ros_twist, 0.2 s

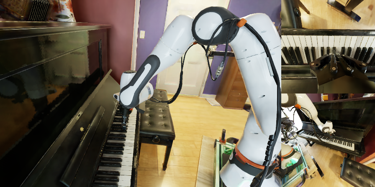R 577 -66 24, 3 2 -100, -41 91 1, 0. Camera 220 555 588, 37 -83 -42, -89 -44 10

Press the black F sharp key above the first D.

twist: {linear: {x: -0.084, y: -0.071, z: -0.063}, angular: {x: 0.01, y: 0.01, z: 0.00}}
gripper: {position: 0.000}
